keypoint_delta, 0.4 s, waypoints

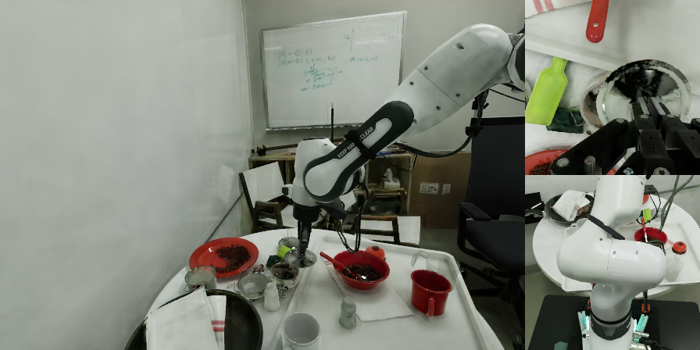R 90 433 668, -12 99 1, -14 -1 -99, 3. Camera 563, -2 27 96, 100 6 0

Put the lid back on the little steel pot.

R452546543502500495503500504
